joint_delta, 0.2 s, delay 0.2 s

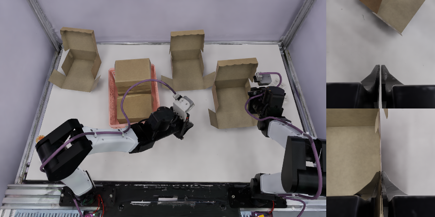R joints -6 79 31 18 -8 -6, 370 -322 85, 87 5 -50, 8 -100 3, 2. L joints -57 92 43 26 -2 -12, 246 -70 115, 54 -75 -39, -75 -63 19, 2. Camera -175 11 956, 50 2 -87, 1 -100 -2

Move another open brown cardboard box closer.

R529533465551509522499 L500500500500500500501
